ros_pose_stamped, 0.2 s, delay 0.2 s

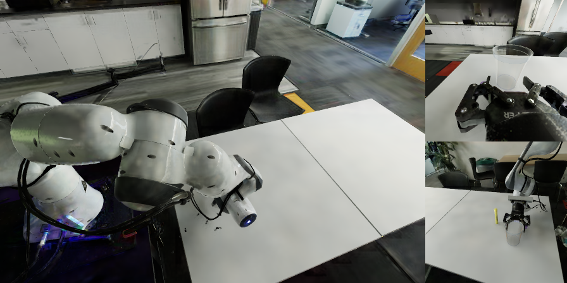R 512 105 44, -2 95 -33, 100 2 0, 88. Camera 295 -441 849, 25 64 -72, 94 -35 1
pose: {position: {x: 0.5122, y: 0.1046, z: 0.0437}, orientation: {x: -0.571, y: -0.581, z: -0.405, w: 0.416}}
gripper: {position: 0.0884}

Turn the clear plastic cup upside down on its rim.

pose: {position: {x: 0.5151, y: 0.1267, z: 0.0383}, orientation: {x: -0.578, y: -0.581, z: -0.404, w: 0.406}}
